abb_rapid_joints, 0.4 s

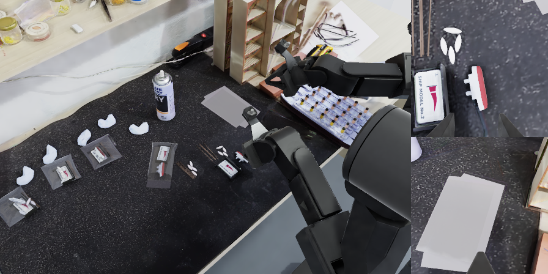R joints -23 30 52 -107 -33 -37 43, 465 -124 125, 78 23 -58, 27 -96 -2, 0. L joints -4 2 -23 109 -7 10 -70, 359 62 63, 58 -11 -80, -19 -98 0, 31. Camera -66 626 920, 48 -45 -75, -69 -72 0
T_ROB_R: MoveAbsJ [-23.1,30.1,51.5,-106.7,-33.4,-36.6,42.7], vmax, fine, tool0;
T_ROB_R: g_MoveTo 0.0;
T_ROB_L: MoveAbsJ [-4.3,2.4,-22.5,109.3,-7.2,10.2,-70.1], vmax, fine, tool0;
T_ROB_L: g_MoveTo 30.6;

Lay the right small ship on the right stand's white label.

T_ROB_R: MoveAbsJ [-22.9,31.9,50.8,-107.6,-33.1,-37.4,43.0], vmax, fine, tool0;
T_ROB_L: MoveAbsJ [-3.9,1.1,-24.4,109.4,-6.3,12.6,-70.2], vmax, fine, tool0;
T_ROB_L: g_MoveTo 31.2;
